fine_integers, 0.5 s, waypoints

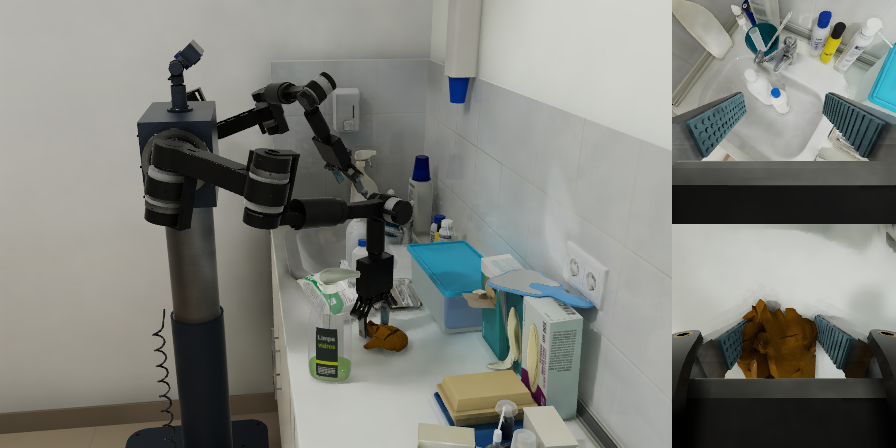R 479 -298 14, 0 0 -100, 86 51 0, 66. L 488 139 277, 43 36 -83, 52 -85 -9, 82. Camera 172 -1770 857, 13 93 -34, 99 -14 0
47910,-29780,1400,15537,27289,56,6630,48803,13907,27726,-26945,-7256,-7766,8247

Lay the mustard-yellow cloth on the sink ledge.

47922,-29705,1952,15503,27311,53,2641,48794,13909,27725,-26950,-7272,-7778,8440
